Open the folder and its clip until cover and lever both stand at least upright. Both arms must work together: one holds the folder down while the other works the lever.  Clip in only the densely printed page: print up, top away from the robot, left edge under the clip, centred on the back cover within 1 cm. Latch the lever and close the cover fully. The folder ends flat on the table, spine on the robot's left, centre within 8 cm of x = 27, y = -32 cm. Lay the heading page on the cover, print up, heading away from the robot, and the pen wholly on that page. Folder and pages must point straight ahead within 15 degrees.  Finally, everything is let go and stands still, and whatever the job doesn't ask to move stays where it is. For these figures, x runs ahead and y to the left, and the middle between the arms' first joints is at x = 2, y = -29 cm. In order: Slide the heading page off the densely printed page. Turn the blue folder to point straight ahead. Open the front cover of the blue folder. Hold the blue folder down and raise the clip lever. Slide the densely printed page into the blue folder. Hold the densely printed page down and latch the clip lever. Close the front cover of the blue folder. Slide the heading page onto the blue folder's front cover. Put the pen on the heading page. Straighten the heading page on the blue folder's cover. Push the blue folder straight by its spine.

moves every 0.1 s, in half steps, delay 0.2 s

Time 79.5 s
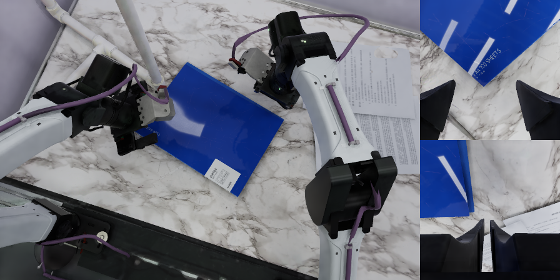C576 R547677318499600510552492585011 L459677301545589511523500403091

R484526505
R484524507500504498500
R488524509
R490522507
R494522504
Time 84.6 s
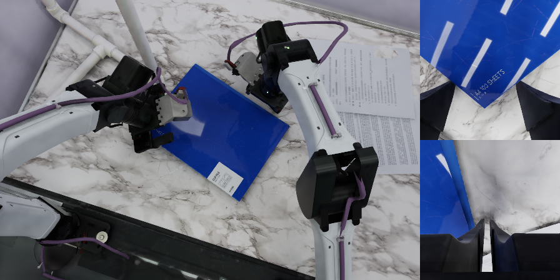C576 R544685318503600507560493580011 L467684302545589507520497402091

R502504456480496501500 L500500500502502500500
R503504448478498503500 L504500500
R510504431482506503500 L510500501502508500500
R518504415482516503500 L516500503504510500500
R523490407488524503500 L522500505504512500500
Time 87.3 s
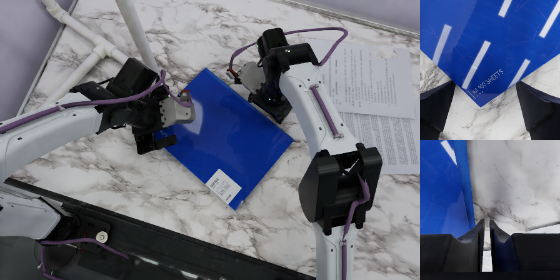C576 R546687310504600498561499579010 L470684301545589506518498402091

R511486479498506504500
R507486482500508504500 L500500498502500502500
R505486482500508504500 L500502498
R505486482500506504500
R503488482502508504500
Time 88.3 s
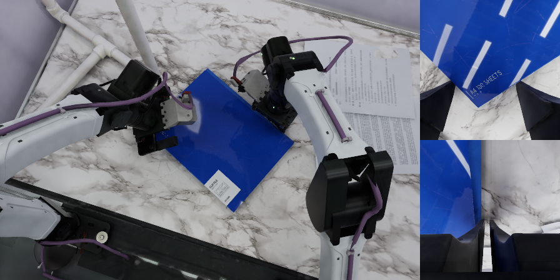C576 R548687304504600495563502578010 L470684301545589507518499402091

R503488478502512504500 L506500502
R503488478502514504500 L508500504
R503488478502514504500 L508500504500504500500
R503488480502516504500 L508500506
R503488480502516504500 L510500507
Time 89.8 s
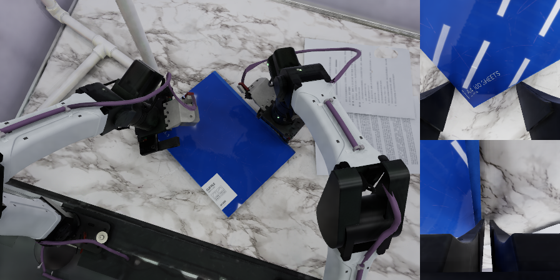C576 R550687297504600494570502571010 L471684301544590506515499401091

R496488500504504504500 L504496500
R496490504 L502496500
R500492506
R502496504
R504498502
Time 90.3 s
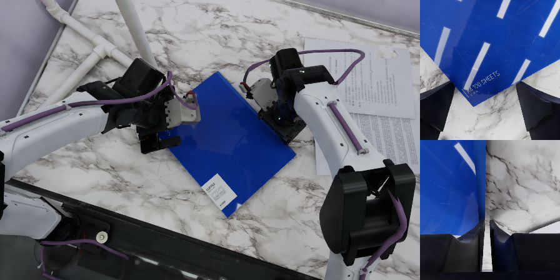C576 R549685295501600494572503569010 L472684302545589506514499401091

R504498502
R504498502
R502498502
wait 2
R502498500 L500500500
R502498498500502500500 L502500500
R504498492502506500500 L504500502
R505500488502510498500 L506500502
R507502480502514498500 L508500504500502500500
R507502478504518498500 L510500503
R509504474504522498500 L512502503500504502500
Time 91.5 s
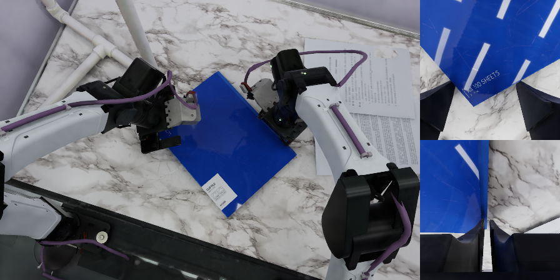C576 R549684294501600495573502568010 L472684302546589506514499401091

R511504473504522498500 L514506501
R509504474504524498500 L512510499
R509506472504524498500 L512512497
R508508468502524498500 L510512497
R508508466502524498500 L510512497
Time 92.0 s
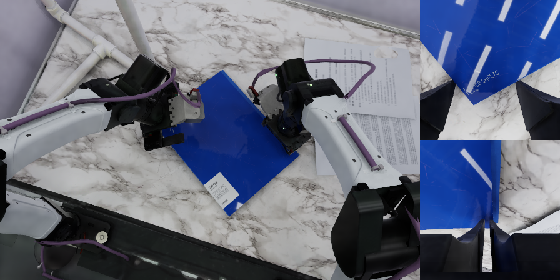C576 R551683288501600496580501560010 L475682304547588506512500401091

R508508468502524498500 L510514499496500504500
R506510466502524498500 L510514499496500504500
R506510466502524498500 L512514499496500504500
R506510466502524498500 L512512499496500504500
R504510466502524498500 L512512499496498504500
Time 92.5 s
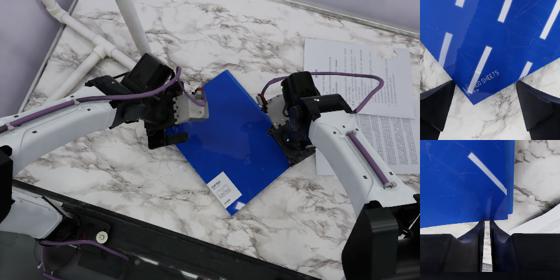C576 R552683280501600497588501548010 L478682304547588505511500401091

R504510466502526498500 L512512501496496506500
R500510466502526498500 L508514502496492506500
R498510466500528498500 L506514506496490506500
R492510468500530498500 L502516506496486506500
R488512469500530498500 L501516510496484506500
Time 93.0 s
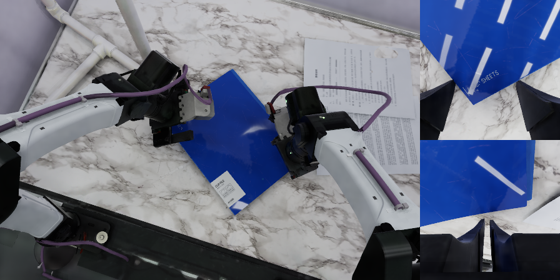C576 R552683272501600498593500536010 L481682305548588505510500401091

R486512469500532498500 L504514508498486506500
R482512467500532498500 L506512508500490506500
R476512469500532498500 L510512501500498506500
R472512467500532498500 L514512497502504506500
R472512469498532498500 L514512491502510506500
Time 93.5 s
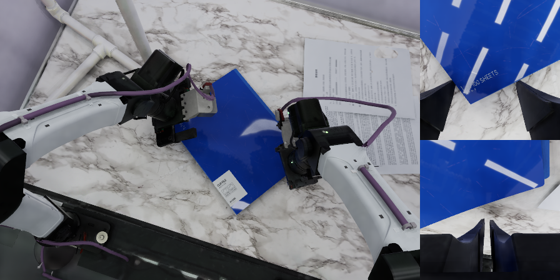C576 R551683266501600498598500518010 L482682306547588505514498401091

R472512469498534498500 L513512483500516506500
R472510469498534498500 L511512479500522506500
R470510469498534498500 L511512475500528506500
R470510471498532498500 L507514472498530506500
R471512473498530498500 L504514468496530506500
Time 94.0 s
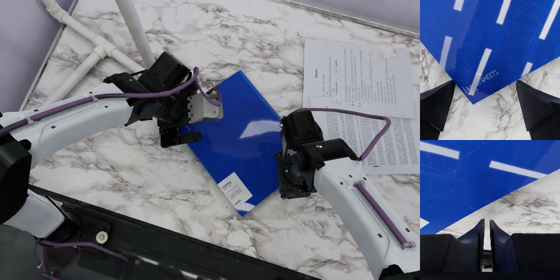C576 R546683260501600498600499500010 L485682304548588503505501400091

R477512477498526498500 L500514468494526506500
R483512481498522498500 L496514468492522506500
R495508486498516498500 L488514469492516506500
R505508490498510498500 L482514469492512506500
R509504487498504502508 L474512459492508504500
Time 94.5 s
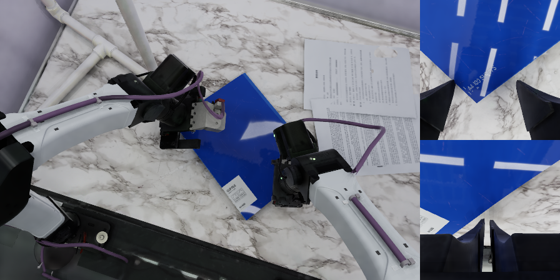C576 R543683256500600498599499486010 L487682302547588498491503400091

R513502485498500506508 L467510450490506505500
R505496480499496516520 L460510430490504503500
R493492476499490526515 L458508416490502503500
R479492473500484532519 L459510402490502501500
R468492472498480538509 L464512394490502499500
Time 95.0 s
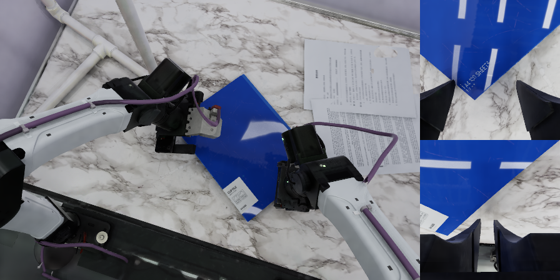C576 R545680254496600501598504483031 L484681297549587496487503401091

R467496476498480532506 L469514399492498498500
R471500481497482528500 L471514411492496498500
R477504483497486520500 L474516425492494500500
R485506489497490514500 L479514443494494500500
R490508493497492510500 L482514453494494500500
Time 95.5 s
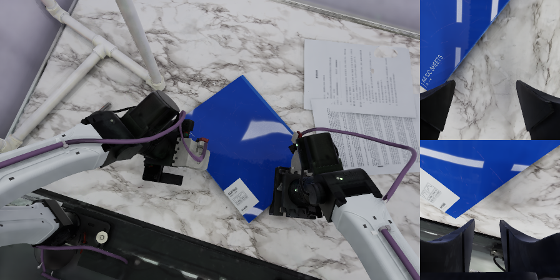C576 R541678251480598502597520490040 L480680281551586493483502401091

R492510494496494508500 L482514459496494500500
R494510494496494506500 L480516465496494502500
R494512494496494504500 L480518469496494502500
R494512496496494504500 L480518471496494504500
R496512496496496502500 L480518471496494504500
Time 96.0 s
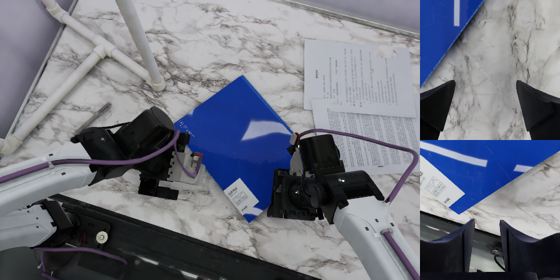C576 R540677250476597501597524492040 L479680274553584492483501401091

R498510498 L480518471496494504500
R500510496 L481518479496494504500
R500508496 L481518485496494506500
R500506498 L481520489498494506500
L482520491498494506500
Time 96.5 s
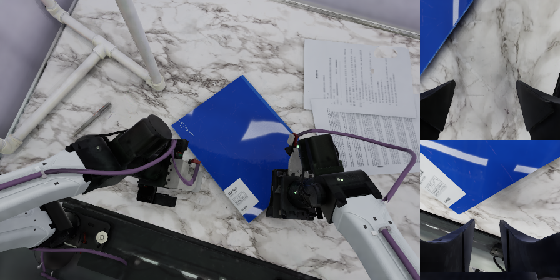C576 R539678250474597500596526493040 L479679271555583491483501401091

L482520491498494506500
L482520491498494506500
L484516493498496506500
L490510497
L496504502
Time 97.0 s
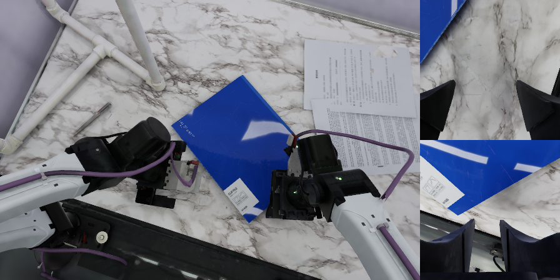C576 R539679250474597499596525493040 L477681270554584491484499401091

hold
hold
hold
hold
hold
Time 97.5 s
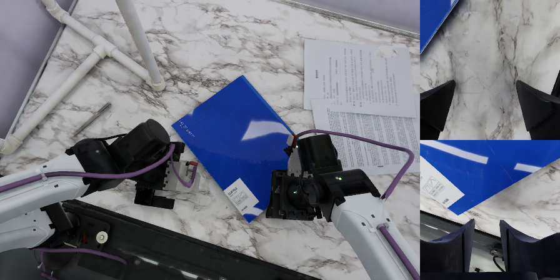C576 R539679250474597499596525493040 L476682270553585492486499401091

R507490510502496498500
R511484519502490496500
R524474545504480492493 L502500500
R536466568505468488493 L502500500500498500500
R533472558503472488494 L504500502
R541482554503466486494 L508500504500488502500
R547490548499464486494 L514500507498480502500
R547492550499464486500 L516500507498478502500
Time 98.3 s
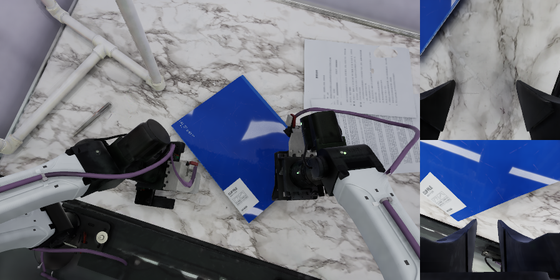C576 R543675262478597501597522505032 L476682270553585492486500401091

R549494562501462484494 L523500513498470504500
R551494565503460484495 L527500519498464504500
R547492560503462484500 L529498521500464504500
R551494561501462484494 L537492526500458502500
R553494561501460482494 L546484532502456500500
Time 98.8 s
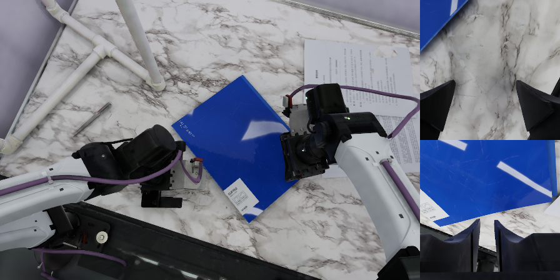C576 R550676275484599499596516525024 L478684269550587498501497400091

R551494559501464484500 L548482532504458498500
R551502561501460484494 L548482534504456498500
R547506556499460484494 L546484532504456500500
R543508554499462484500 L544484532502458500500
R534512546499466484500 L544484532504458500500
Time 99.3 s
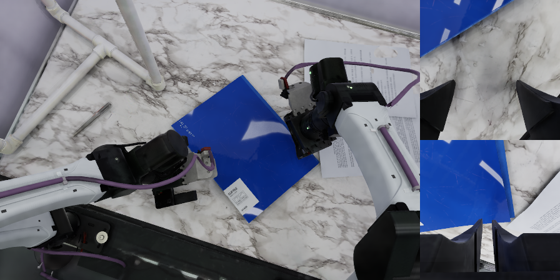C576 R557677288492600499590508544013 L482684272546588509523498403091

R528512535499472486500 L540484530504460498500
R524510529499476488500 L537486526504464498500
R521508525499480490500 L535486524504468498500
R517502519502484492500 L529486523504476498500
R515498513502488494500 L531486522504476500500
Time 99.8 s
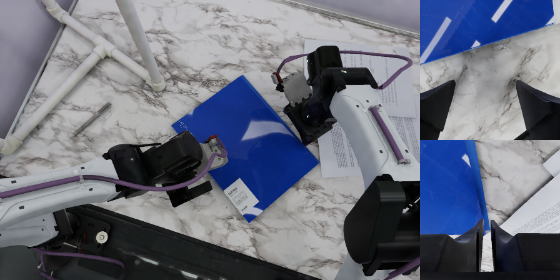C576 R561682295497600498582503557013 L487684274541589518542499409091

R513496511502492494500 L531486522504474500500
R511496511502492494500 L533488522502470502500
R509496512502494494500 L527490521502472502500
R509496510502494494500 L521490521502474502500
R509494510502496496500 L519490519502476502500
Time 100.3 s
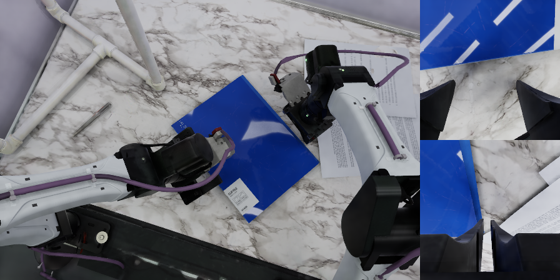C576 R562683296499600498580502560013 L491683276539589523554499416091

R509492510 L515490515502482502500
R509492510 L513490513502486502500
R506492508 L511492511502492502500
R504496502 L511492511502494502500
L511490511
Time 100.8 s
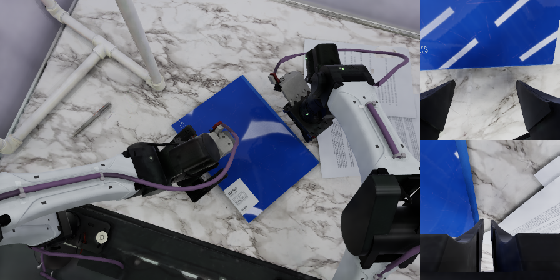C576 R563682298500600499579500561013 L492683277536590526561499421091

L511490511
L511490511
L504496506
hold
hold
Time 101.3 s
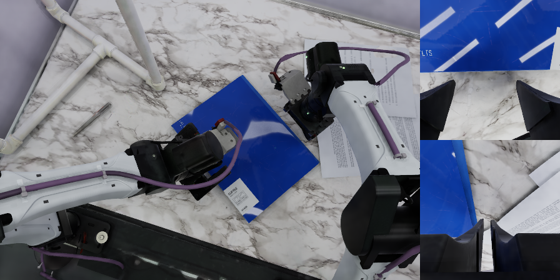C576 R563682298501600500579500562013 L494682278536589528562500422091

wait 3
R500502498
R500504498 L502502500
R498510498498500500500 L502504502
R498514498 L504506502
R498518496 L504506504
R498518496498500500500 L506506506
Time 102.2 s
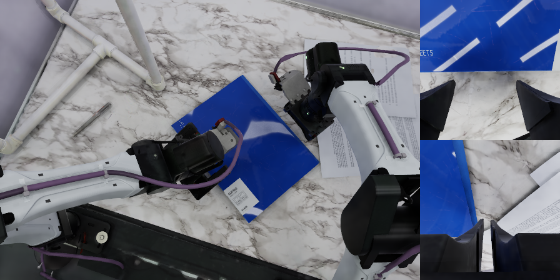C576 R563683298501600499579500562013 L493683278534590528563500422091

R496516496 L508504506
R496520494 L510502507
R495520490 L513500509
R493520490 L515498511
R489516491500502500500 L517496513
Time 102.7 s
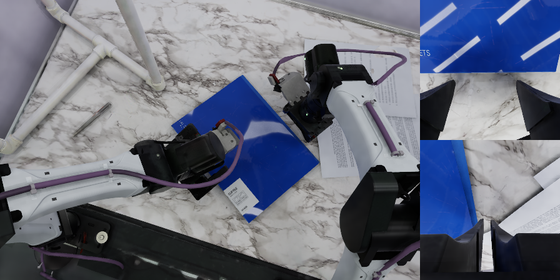C576 R563684297501600497579501562013 L493684278533591527562501422091

R486512491 L519494515504502494500
R481508485502506500500 L515494517504506494500
R477504481502510500500 L509494520504510494500
R475498475504516500500 L499494522502516496500
R472494469504520500500 L491494524502518496500
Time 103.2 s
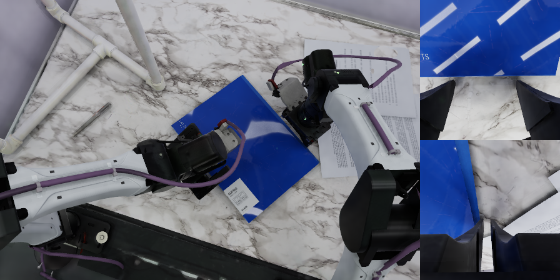C576 R563686295501600495579502562013 L494685278533590527562501421091

R468494462504522502500 L485494525500520496500
R464494458504524504500 L483494521500524494500
R464494458504526504500 L481494519500526494500
R462494456504528504500 L479494517500528494500
R458494458504528506500 L477494517502530492500
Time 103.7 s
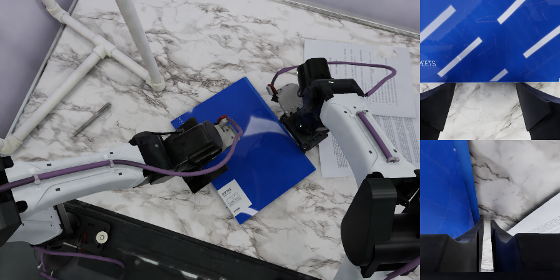C576 R561687289504600496585498553013 L491685282534591524554502416091

R456494456504530506500 L477494517502532492500
R454494456504532508500 L479494519502532492500
R454494458504532508500 L481494519502534492500
R452494458504534508500 L483496519502536492500
R450494459504534508500 L483496519500536492500
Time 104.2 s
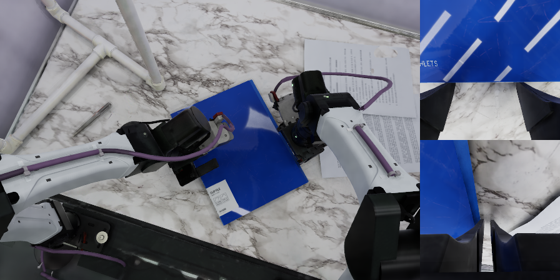C576 R558687282505600496592497540012 L487685286538591518542501409091

R450494459506536508500 L487496519500538492500
R450492459506536508500 L489496519500538492500
R450492461506538508500 L495494518500540494500
R450492465506538508500 L497494518498540494500
R450492467508540506500 L503494520498542494500
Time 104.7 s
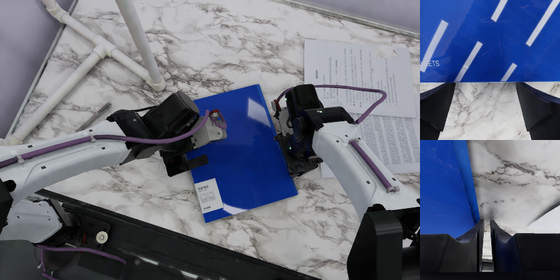C576 R554687274505600494597497525012 L484685290541590513527501404091

R450490469510540505500 L503496518496542494500
R448490469510540505500 L505496514496544492500
R448490471510540505500 L505496510496544492500
R449492473510542507500 L504496506496544492500
R447492475510542507500 L504496502494544492500
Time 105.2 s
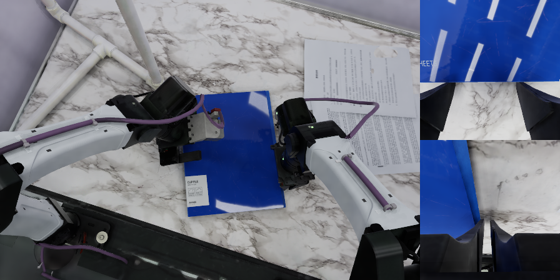C576 R548687266505600492600495506012 L483684295542591505508501400091

R449492479510542507500 L504496498494544492500
R449490483510540505500 L504496496494542492500
R455490488512536505500 L501496490494536492500
R461490490510530505500 L501494488492530492500
R474488495510522507500 L495494482492524492500
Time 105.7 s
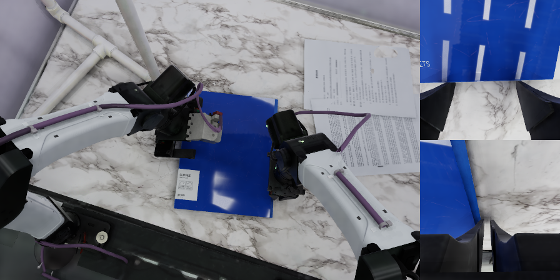C576 R542686260505600492599494484012 L483684298541591496485502401091

R486486499510516505500 L491492482492516492500
R494482494511510509500 L483492475492510492500
R497476488511506511500 L474490467491506490500
R489472479511500521518 L467488452491504490500
R480468469512496529518 L463488438491504488500
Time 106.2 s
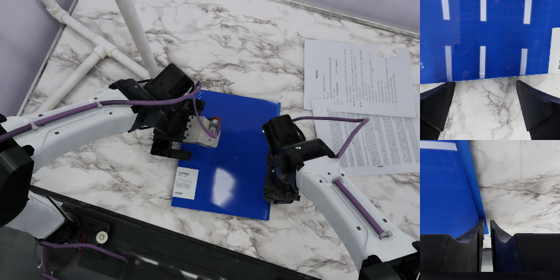C576 R539685258502600493597496477012 L482684297541591491477501403091

R470468460514490537523 L468488430491502486500
R460468456514484543512 L474492423491500484500
R460474464514484539508 L480494421491500484500
R463480478512486533500 L486496425491500484500
R471486487509490526500 L493496434491500484500
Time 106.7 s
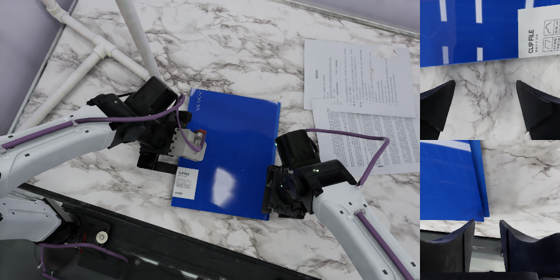C576 R537681251488599497597511480040 L475683288544589491477501403091

R478492493509494518500 L495498444491500486500
R484494497509496514500 L495500450491498488500
R488494501509496510500 L496500454491500490500
R490494503509498510500 L496500458491500490500
R492494502508498508500 L496500462491500490500
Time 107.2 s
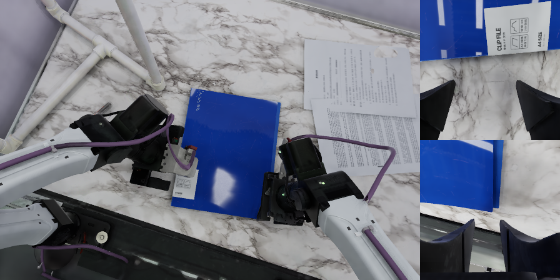C576 R534679248478597497596522484040 L473682279548587491478501402091

R492494502508498508500 L494502462491500490500
R492494502506498506500 L494504460491502490500
R494496504504498504500 L494504464492502492500
L498504470492502492500
L499502474492502492500
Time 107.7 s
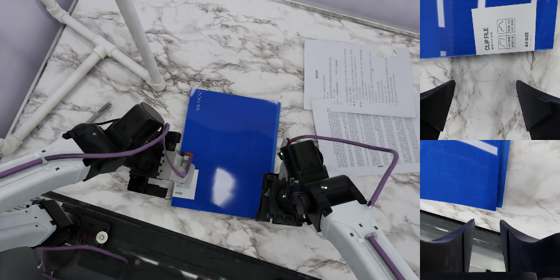C576 R533678248475597500596525486040 L472681276549587491479502402091

L499504476492502492500
L499504476492502494500
L499504476492504494500
L499504478492504494500
L499504480494504494500
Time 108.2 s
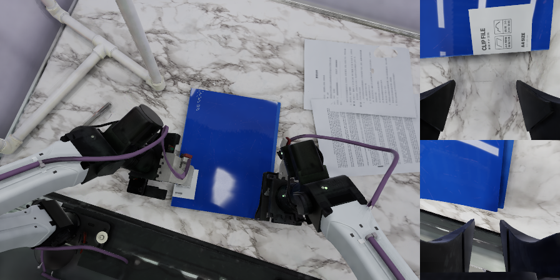C576 R533678248474597501596526486040 L472681275550586491480501402091

L499500488496502496500
L502500494
hold
hold
hold
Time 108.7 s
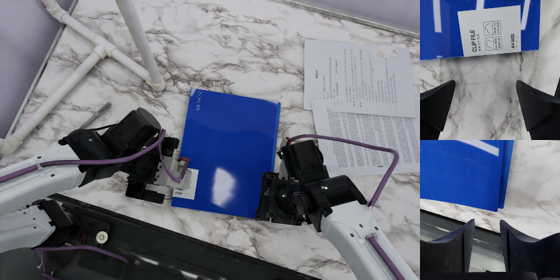C576 R533678248474597501596526486040 L472682272552585488479499402091

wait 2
R508504504500498500500 L506502496500496500500
R516506507500494500500 L514504493500492500500
R521510511500490500500 L521506489502488500500
R519512511500488500500 L524508493502486502500
R513512511500488502500 L522508499504486504500
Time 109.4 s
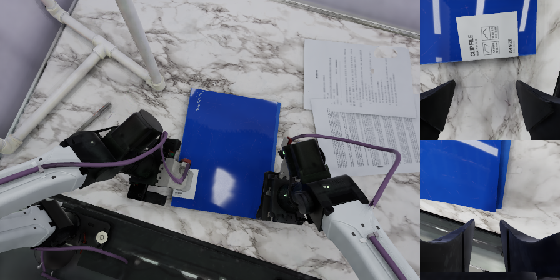C576 R534678249474597501596525487040 L474682271553584487479498402091

R509508514502488502500 L518508507504484504500
R503502514504492502500 L511508511504486504500
R499502514504494502500 L511508513504490504500
R497502514504496502500 L513508511504492504500
R497504514 L514510509504494504500
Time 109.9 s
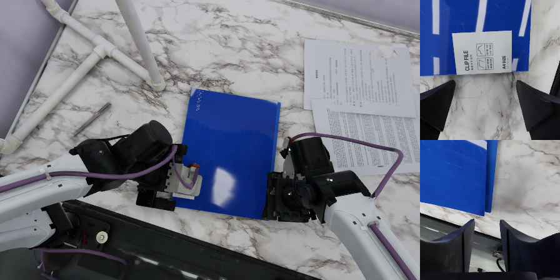C576 R537681249475597498597525492040 L478682268553584489484498401091

R497504514 L515508511506494504500
R497502512 L513504515506494502500
R497500512 L511500517506494502500
R497498512 L507498518506496500500
R497498510 L507498518506496502500
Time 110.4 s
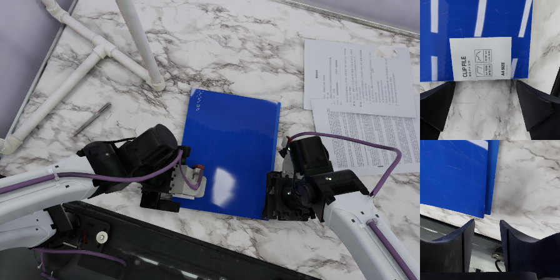C576 R537682249475597498597525493040 L479684267552584489485497401091

R497498510 L507498518506498500500
R497496510 L507498518506498502500
R497496510 L507496516506498500500
R498496508 L507494514506498500500
R498496506 L507494512
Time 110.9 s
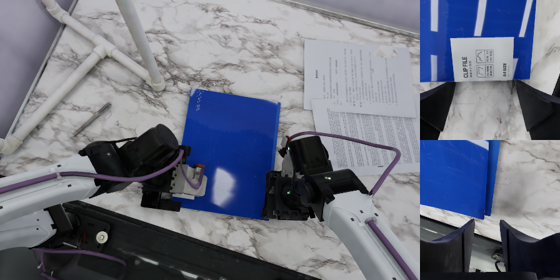C576 R537682249475597498597525493040 L479685268552585490486497401091

L506494508
L506494506
L502496502
hold
hold
